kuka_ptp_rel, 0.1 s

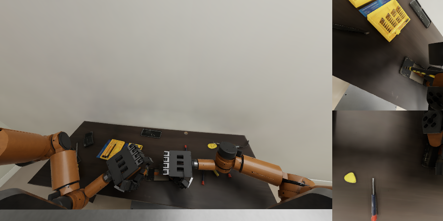R joints 113 -94 49 69 119 -24 56, 351 -12 9, 8 11 -99, -61 -78 -14, 22, tips -97 -86 136, -90 -103 137, -64 -118 138, -37 -90 44, -19 -109 35. L joints -114 -71 -138 -99 -76 -104 77, 352 109 102, 15 -41 -90, 91 -30 29, 0, tips -101 90 130, -94 108 137, -45 75 92, -37 91 42, -19 109 35. Torso joints 524. Base. Camera 93 1 744, 75 0 -66, 0 -100 0

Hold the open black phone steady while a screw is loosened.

R: GRIP(22.0)
L: PTP_REL {A1 0.57, A2 -0.50, A3 -0.21, A4 0.06, A5 0.10, A6 -0.66, A7 1.21}
